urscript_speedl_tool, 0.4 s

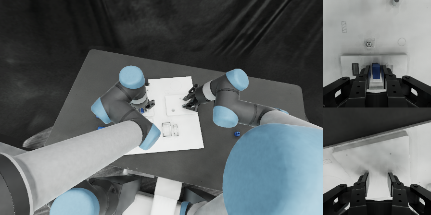R 117 716 316, -49 87 9, -18 0 -98, 30. L -95 718 279, -1 100 0, 100 1 8, 19. Camera 758, 0 93 37, 100 0 0

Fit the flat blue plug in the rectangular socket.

speedl(in_tool([0.000, 0.000, 0.000, 0.00, 0.00, 0.00]), a=5) # right
rq_move(164) # right
speedl(in_tool([0.000, 0.000, -0.015, 0.00, 0.00, 0.00]), a=5) # left
rq_move(176) # left
